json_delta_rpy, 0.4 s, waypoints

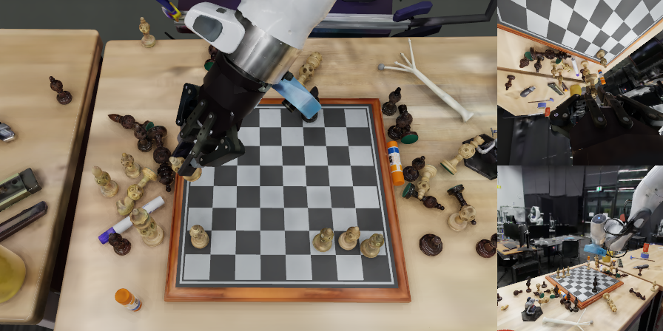R 590 -194 168, 42 -53 -73, 87 48 14, 21. Camera 862 -104 693, -45 0 -89, 0 100 -1

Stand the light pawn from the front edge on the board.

{"arm": {"position": {"x": 63.0, "y": 44.8, "z": -50.1}, "rotation": {"roll": -13.2, "pitch": -5.5, "yaw": -1.1}, "grip": 0.00}}
